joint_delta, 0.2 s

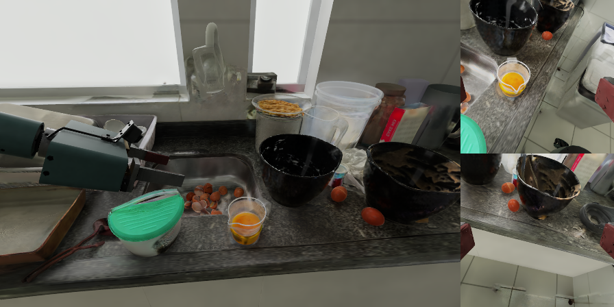R joints 156 8 95 145 86 -77 -143, 428 -481 296, 85 1 -52, 19 -94 28, 86. L joints -97 64 71 -126 -61 -27 -79, 582 99 296, 30 -82 -49, -86 -46 23, 86. Base. Head 0 34. Camera 299 0 511, 83 -1 -55, -1 -100 0

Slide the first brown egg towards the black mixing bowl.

B508506499
